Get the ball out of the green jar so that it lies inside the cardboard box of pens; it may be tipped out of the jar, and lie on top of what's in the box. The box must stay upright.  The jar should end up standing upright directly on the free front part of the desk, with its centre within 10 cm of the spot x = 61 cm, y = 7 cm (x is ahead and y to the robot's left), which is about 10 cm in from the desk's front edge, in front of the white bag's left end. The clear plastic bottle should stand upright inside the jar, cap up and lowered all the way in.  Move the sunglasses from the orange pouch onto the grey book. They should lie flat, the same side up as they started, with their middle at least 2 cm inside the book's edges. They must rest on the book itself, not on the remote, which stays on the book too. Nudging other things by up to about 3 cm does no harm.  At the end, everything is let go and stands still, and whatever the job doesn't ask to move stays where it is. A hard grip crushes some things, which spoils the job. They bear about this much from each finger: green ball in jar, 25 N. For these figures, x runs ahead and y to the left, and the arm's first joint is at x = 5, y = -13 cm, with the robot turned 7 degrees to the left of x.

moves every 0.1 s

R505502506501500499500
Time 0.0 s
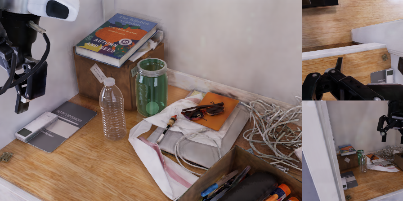C534 R436584372468595498422475558088e424491262

R509503512502499498500
R523508529505499494494
R535512544508498491494
R548518560511497488490
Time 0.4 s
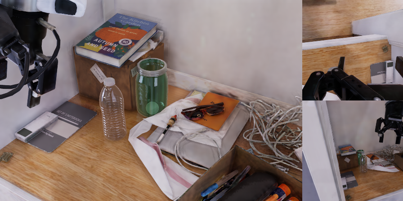C534 R442586380473596504421476556081e425491267

R556522570512496487494
R561524577512495486489
R564524580513495485494
R564524581513495485489
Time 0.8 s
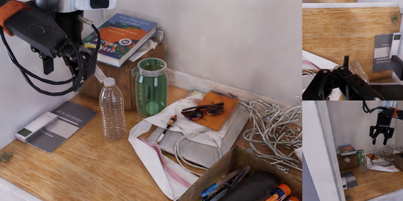C534 R457592402487598517416480550069e431494281

R564523581513495485494
R564523581513495485489
R564522582513495484495
R565522582514496484490
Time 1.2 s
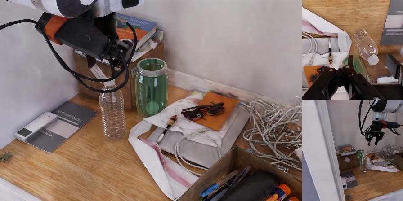C534 R474599425500595531412486545057e438501297

R565522583514496484494
R565522583514495484488
R564522584514495484493
R560521579513495485490
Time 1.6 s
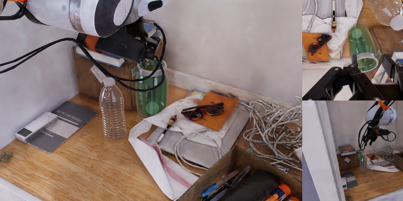C534 R491605447512589545409492540045e445513313

R556519574512496485500
R544515559509497488494
R534510546507497490500
R521504531504497493500
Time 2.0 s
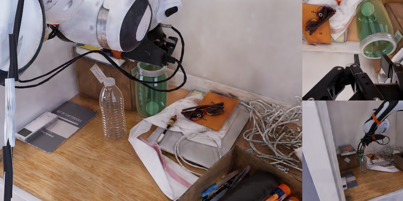C534 R503611463519583553407497538039e450527324

R513499519503498495500
R508496511502499496500
R506496506501499497500
R505497504500499497500
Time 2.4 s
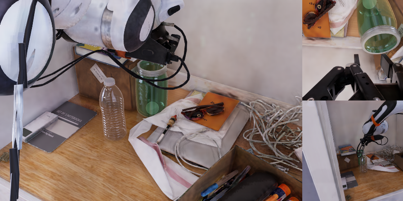C534 R504610466520581554407498537039e450530326

R504499502
R503500501
R502501501
hold
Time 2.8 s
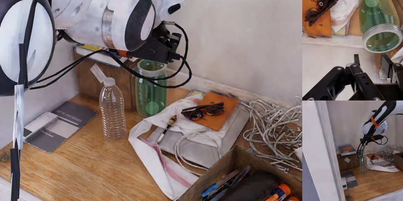C534 R505610467521581554407500536039e450531326

hold
hold
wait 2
R500504502
R501508504
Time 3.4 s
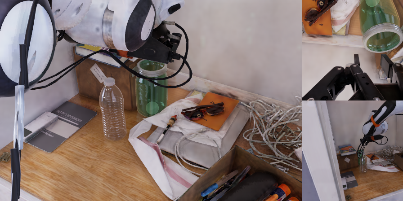C534 R505610467522581554407500536039e450532327

R503518511
R505527517
R507534523
R508538526
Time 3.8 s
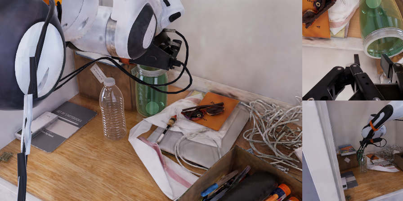C534 R506617470521581554407500536039e451539330

R509537525
R509534522
R507529517
R506525512
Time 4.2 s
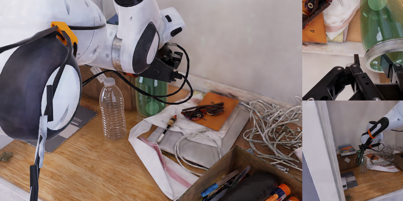C534 R508628476522581555407501536039e453551334

R504518508
R503513504
R502507502
R501502500
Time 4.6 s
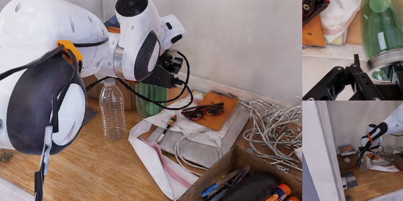C534 R508632478522580556407501536039e453557336

hold
R501500498
R501501497498500502460
R501502497498500502460
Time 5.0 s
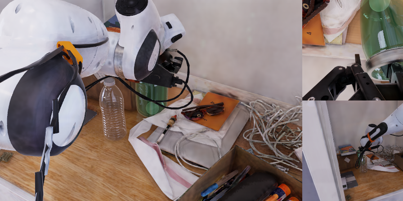C534 R508632478522580555407501536032e453557336

R501501497499500502464
R501501498500500501474
R500501499500500501483
R499501499500500501485
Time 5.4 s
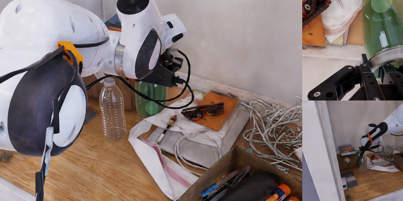C534 R509632478522581555407501536015e454557336

R499501499500500501485
R499501499500500501485
hold
hold
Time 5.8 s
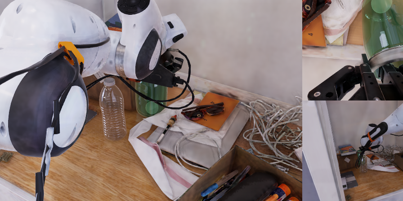C534 R509632478522581555407500536015e454557336

R498501500
R498501500
R498501500
R498501500
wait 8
R499496499
R498491499
R499477496
R500463494499500499490
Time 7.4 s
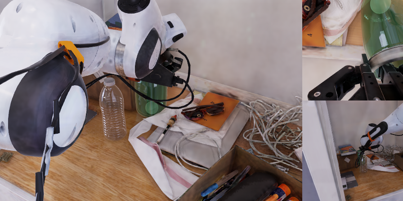C534 R508632477521581554407500536015e454556335

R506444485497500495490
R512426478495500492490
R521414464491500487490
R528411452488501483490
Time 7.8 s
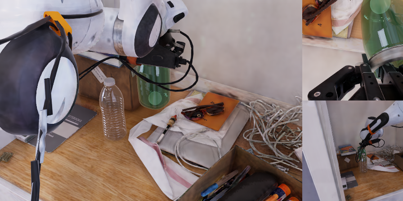C534 R511617474525583550406507534015e452546333

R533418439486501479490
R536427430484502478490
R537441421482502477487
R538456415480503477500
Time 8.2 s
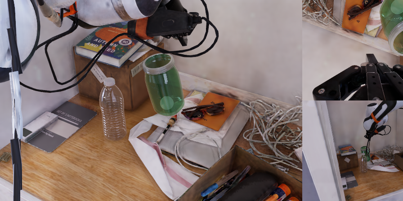C534 R522598458543582537411533530000e447529326

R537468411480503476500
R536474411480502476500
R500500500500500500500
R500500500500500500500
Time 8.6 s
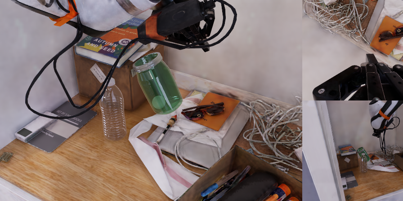C534 R530593441556579524418551525000e442520321

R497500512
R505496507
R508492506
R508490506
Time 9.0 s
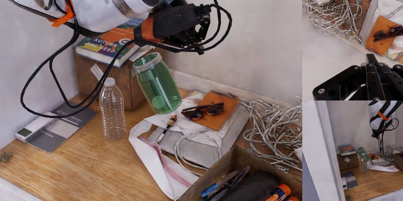C534 R529595441555580524417550524000e442521321

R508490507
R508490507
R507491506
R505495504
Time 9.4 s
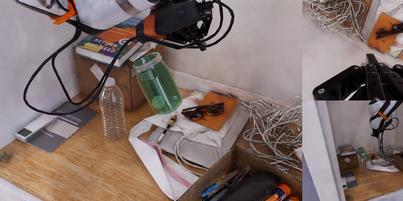C534 R530593443556579525417550525000e443521322

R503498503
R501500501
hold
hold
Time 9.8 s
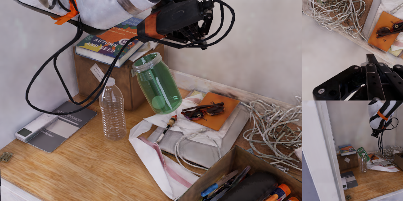C534 R530593443556579525418551525000e443522322

hold
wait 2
R496499503500499500500
R492500507501498500500
R480502518501495501514
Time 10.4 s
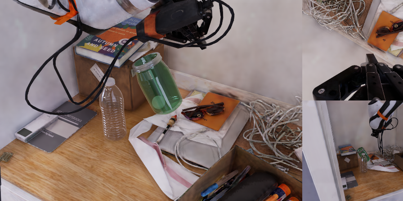C534 R529593444556579525417551524001e443522322

R470504527502492501511
R459507539502488501519
R453510546503486501510
R450513551504485502518
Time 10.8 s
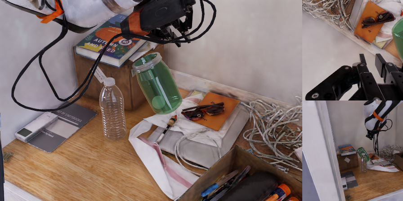C534 R517595453552580532414549515022e441524324

R450515552505485502509
R456515549505487502514
R460514546504488502506
R471511536504491502507
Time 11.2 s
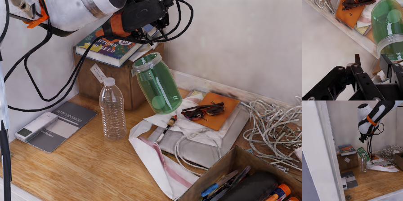C534 R502599466546580540412548505037e440528328

R479508529504493502500
R489504519503495502500
R494502513503497502500
R497500509503498502500
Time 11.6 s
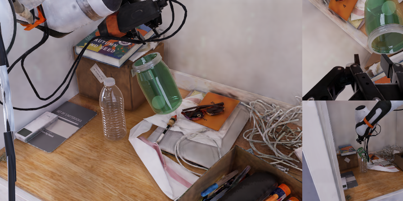C534 R499600470544579542412548501039e440532330

R498500506503499502500
R498501505502499502500
R498502505502499502500
R498502504
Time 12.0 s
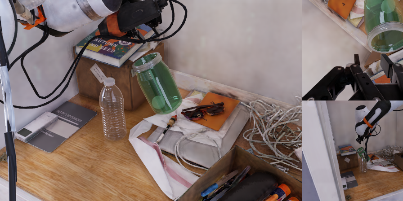C534 R498600471543579543412547501039e440532330

R499502503
R499501502
hold
hold
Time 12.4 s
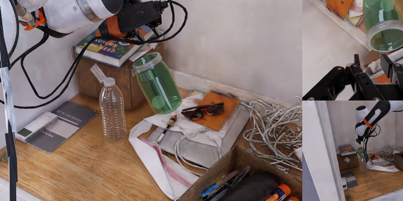C534 R498601472542579544411546501039e440533331

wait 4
R501504500
R502508501500500501500
R505518505
R508526508501500502500
R511532511
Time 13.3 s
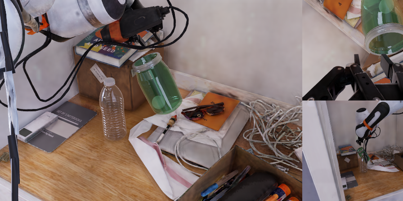C534 R499605472541580544411545501039e441536332

R512535513501500502500
R513532513
R513528513
R512524510
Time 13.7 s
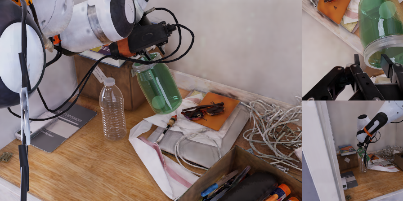C534 R503616474540581544410544502039e444544335

R511521508
R508515505
R506510503
R503504502
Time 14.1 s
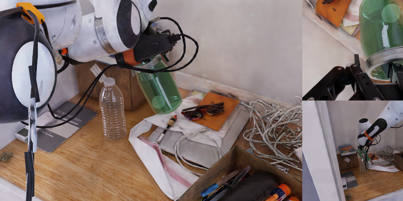C534 R505621475540580544410544502039e446549336

R501501502
hold
hold
R500500501500499500461
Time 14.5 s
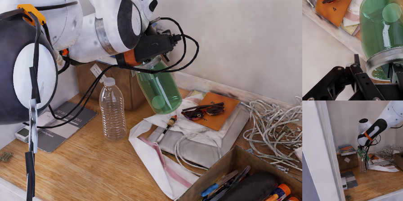C534 R505621476540580544410544502038e446549336

R500500500500499500461
R500500500500500500464
R500500500500500500474
R500500500500500500483
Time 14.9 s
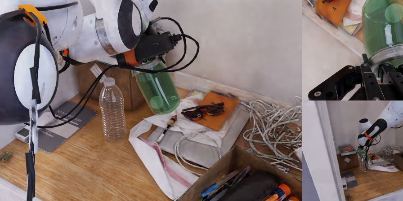C534 R505621476540580545410544501014e446549336

R500500500500500500487
R500500500500500500487
R500500500500500500487
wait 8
R500496500
R500493499
R501482498
R501471496
R505457488500501499490
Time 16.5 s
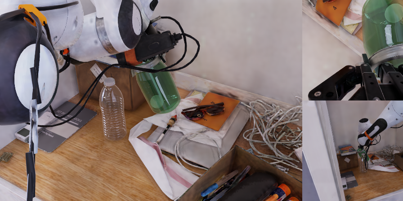C534 R506620476540580545410544502013e446548336

R509445480499502498490
R515439465497503497490
R520439450495504495490
R526446434492506492490
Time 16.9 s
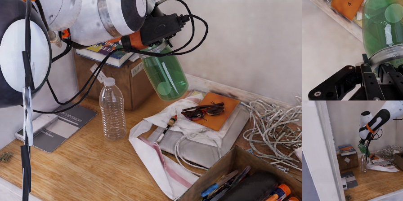C534 R511606472543578546412547504013e446540332

R528453424490506490490
R528462416489507488490
R527469413489508487490
R526474411489509485490
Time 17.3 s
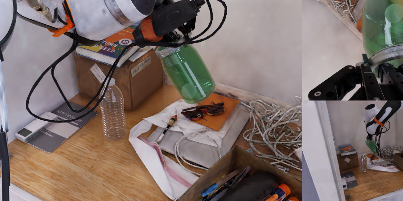C534 R524597454556575536419559502013e443526325

R525476412490508485490
R525480413491508485490
R525482414491507485490
R526487415491507485490
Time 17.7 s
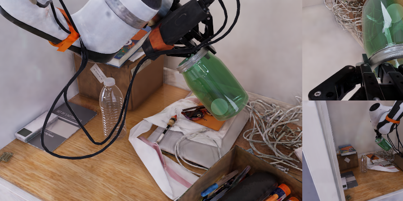C534 R535594433571567522431572500013e438517319

R526491417491507486490
R526494418492506486490
R526495420492506485490
R526497422491506485490
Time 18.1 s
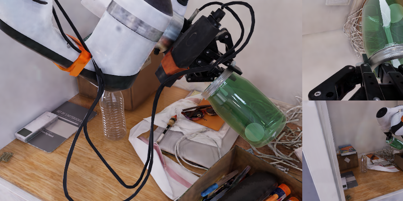C534 R545596411582556511444583495013e434513315

R526499425491506485490
R525503428490506485490
R526505431489506483490
R527509434488507481490
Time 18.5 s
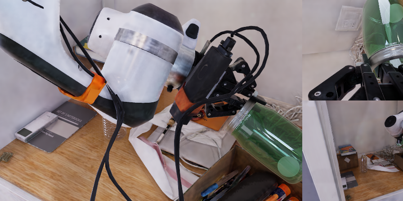C534 R554602391589546501454588487013e432513316

R528511437488507480490
R526508445488506480490
R525504453489505480490
R520495466492504483490
